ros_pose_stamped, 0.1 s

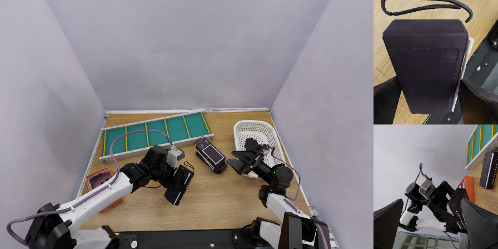R 269 -215 236, 71 70 11, 11 5 -99, 85. L 203 18 144, 16 -70 -69, -68 -59 43, 76. Camera -66 -8 887, 62 -3 -78, -5 -100 -1
right_pose: {position: {x: 0.2689, y: -0.2149, z: 0.2359}, orientation: {x: -0.621, y: 0.245, z: -0.303, w: 0.680}}
right_gripper: {position: 0.0854}
left_pose: {position: {x: 0.2033, y: 0.0177, z: 0.1443}, orientation: {x: 0.865, y: -0.315, z: 0.214, w: 0.328}}
left_gripper: {position: 0.0760}

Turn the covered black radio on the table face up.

right_pose: {position: {x: 0.2634, y: -0.1856, z: 0.2420}, orientation: {x: -0.619, y: 0.242, z: -0.308, w: 0.680}}
right_gripper: {position: 0.0859}
left_pose: {position: {x: 0.2232, y: 0.0051, z: 0.1885}, orientation: {x: 0.845, y: -0.143, z: 0.237, w: 0.457}}
left_gripper: {position: 0.0610}
